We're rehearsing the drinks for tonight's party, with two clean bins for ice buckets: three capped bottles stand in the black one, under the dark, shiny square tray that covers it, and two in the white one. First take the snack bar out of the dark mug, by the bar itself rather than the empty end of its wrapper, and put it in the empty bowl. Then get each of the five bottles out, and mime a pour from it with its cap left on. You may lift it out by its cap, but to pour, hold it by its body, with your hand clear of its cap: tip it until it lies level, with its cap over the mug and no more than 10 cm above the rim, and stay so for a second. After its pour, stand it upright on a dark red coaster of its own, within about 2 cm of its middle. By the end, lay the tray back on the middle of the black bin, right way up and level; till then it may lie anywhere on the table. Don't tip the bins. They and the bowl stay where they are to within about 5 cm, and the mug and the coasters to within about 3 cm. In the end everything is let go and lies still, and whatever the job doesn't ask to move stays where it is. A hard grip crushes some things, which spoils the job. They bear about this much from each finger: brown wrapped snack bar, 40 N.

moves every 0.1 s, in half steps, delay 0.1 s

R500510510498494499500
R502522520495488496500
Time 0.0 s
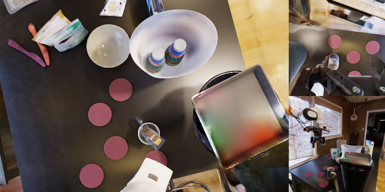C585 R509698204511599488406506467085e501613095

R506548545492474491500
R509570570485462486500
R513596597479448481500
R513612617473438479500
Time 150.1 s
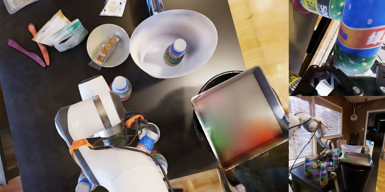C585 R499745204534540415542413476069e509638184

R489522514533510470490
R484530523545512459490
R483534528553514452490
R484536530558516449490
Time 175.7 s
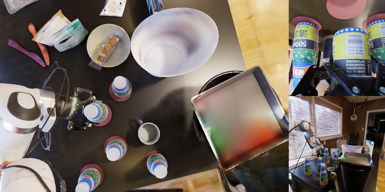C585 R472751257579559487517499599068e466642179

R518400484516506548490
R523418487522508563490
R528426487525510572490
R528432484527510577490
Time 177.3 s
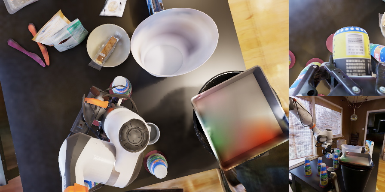C585 R478740257468593517543498590068e496613149

R519534502516508528490
R520540503517508531490
R520546503515510532490
R516536499510506523490
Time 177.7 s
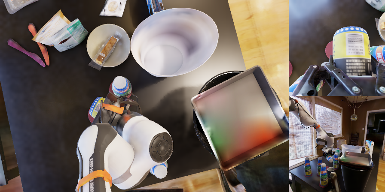C585 R479745258453585526547499588068e497614152

R510522497503504512490
R501508498
R494498501
R494496501
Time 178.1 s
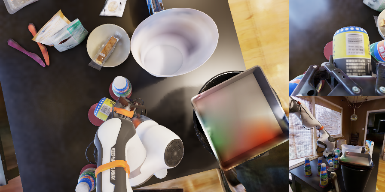C585 R481748257450582528548500588068e498615155

R499496502
R502496501
R504498501
hold
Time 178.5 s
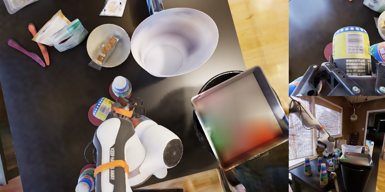C585 R481748258450582528549500587068e498615155

hold
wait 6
R498492499499498494490
R497486500497498488490
R494472498492494471490
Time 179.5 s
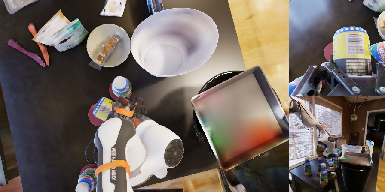C585 R480747258450582528548500588068e498615154

R492458497486492456490
R490452497487494452490
R487450500490496454490
R494456501492496455490
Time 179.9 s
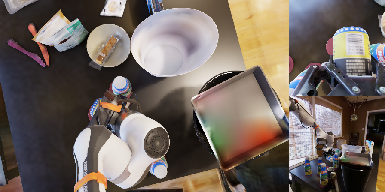C585 R478741257466592518543499590068e497613150

R500462503492496458490
R499452502488494447490
R496442499482490438490
R492442501479490430490
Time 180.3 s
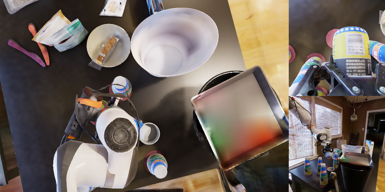C585 R478735256489599510538495592068e495612147

R489448504479488426490
R487478510478488424490
R486510517479488423490
R484544523477488422490
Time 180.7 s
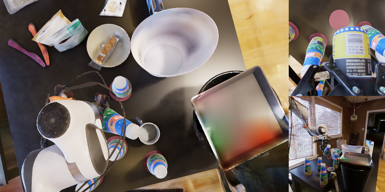C585 R476728252525597498530494595068e490614150

R483566528477486422490
R481576531477484422490
R479576534479484423490
R477580536483486431490
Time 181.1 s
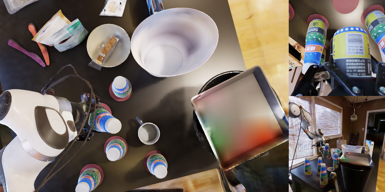C585 R475737251559580488522498598068e480623164

R479582537485486438490
R483590535491488453490
R487596536496490466490
R493600535500492477490
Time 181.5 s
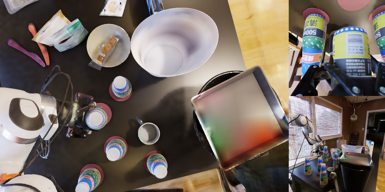C585 R473749251576563485518502598068e469636176

R497598533501494486490
R497588530503494490490
R495582529506494492490e454566520
R492568529506492495490e457554510
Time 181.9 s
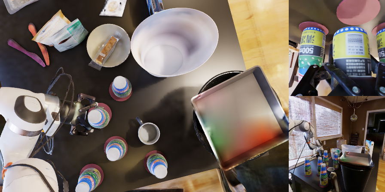C585 R474763252579559483519503598068e464646182

R489556530508492496490
R484540523507492498490
R484530520506494499490
R485520519504494501490
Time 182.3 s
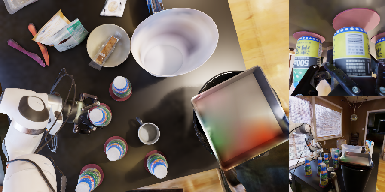C585 R474770253581557485517502598068e461652184

R485516519504494501490
R486514517504494501490
R486514517504494501490
R488514516504494501490
R488514516504494501490
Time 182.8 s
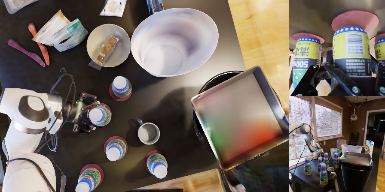C585 R474770254581557485517501599068e460652184

R489512511
R491508508
R495504504
hold
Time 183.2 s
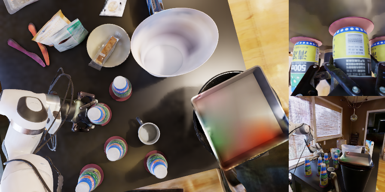C585 R472772255581557488515500599068e459653184

hold
hold
hold
hold
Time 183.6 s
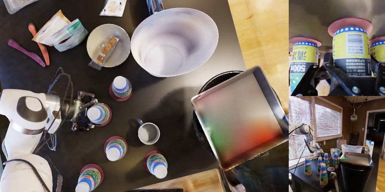C585 R472772256581557488515499599068e459654184

hold
R501500498499500502516
R501500498499500502516
R501500498499500502516
R501500498499500502510
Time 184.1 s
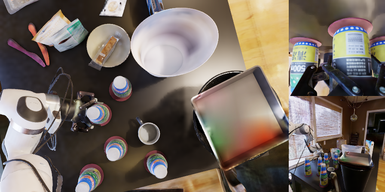C585 R472772256581557488515499599083e459654184

hold
hold
hold
hold
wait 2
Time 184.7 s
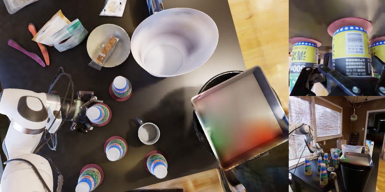C585 R473772256581557488515499599084e459654184

hold
hold
R490490500
R482480501
R468456503
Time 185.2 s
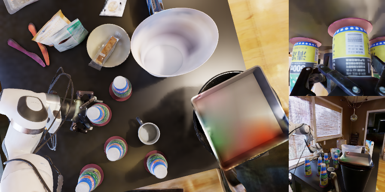C585 R472772256581558488515500599084e459653183

R455434506500502503500
R451396505501502508500
R449366503503502515500e513426454
R464338500503502528500e539392434
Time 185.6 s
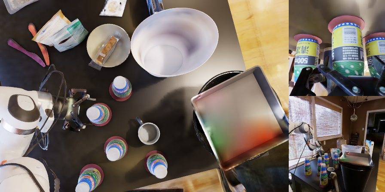C585 R464762258577563489514499599084e461647180

R481318492505502536500
R506312479505502542500
R523314470506500548500
R543328458508500552500
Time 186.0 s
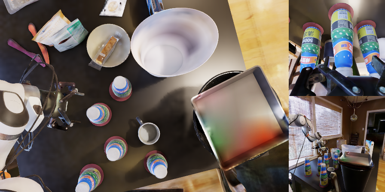C585 R460734260561578491515500599084e470631169

R553338448508500552500
R567348433509500553500
R575356427508498555500
R580360420508498555500
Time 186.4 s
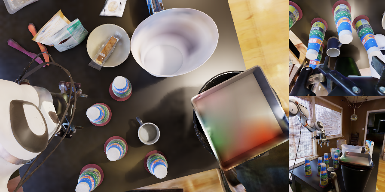C585 R468707255537593494516500599084e486616150

R580362420508500555500
R572376427509500550500
R563390435508500545500
R546422447504500534500
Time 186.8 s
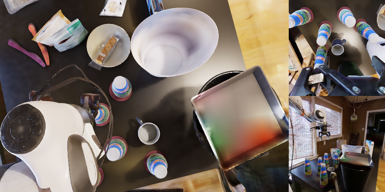C585 R480684246511599500516498599084e499609131

R532450456500500526500
R515482468496500515500
R507502478494500505500
R502514484492500501500
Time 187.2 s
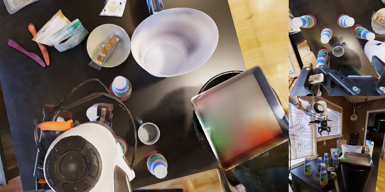C585 R483676242500600504515496599084e504609121

R501516488493502499500
R501514488493502499500
R502510491493502499500
R501508493493502499500
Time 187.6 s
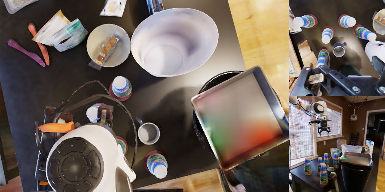C585 R484677241500600503515498599084e504609121

R501506496
hold
hold
R498498503
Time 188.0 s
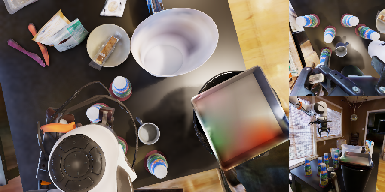C585 R484678240500600500515500599084e504609121

R498496503
R499494504
R499494504
R499496504
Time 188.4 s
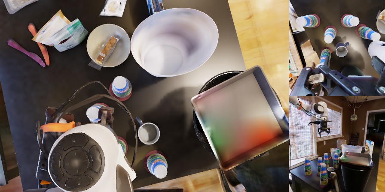C585 R484678240500600500515500599084e504609122

hold
hold
hold
hold
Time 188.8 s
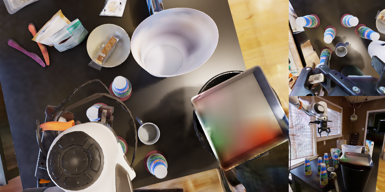C585 R484678241500600500515500599084e504609122

hold
hold
hold
hold
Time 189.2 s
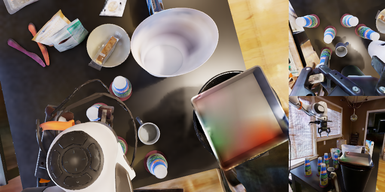C585 R484678241500600500516500599084e504609122

hold
hold
hold
hold
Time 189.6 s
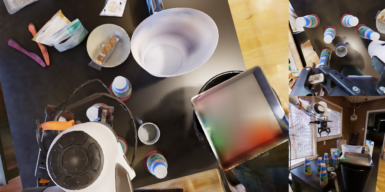C585 R484678241500600500516500599084e504609122

hold
hold
hold
hold
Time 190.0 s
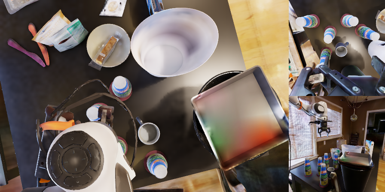C585 R484678241500600500516500599084e504609122

done
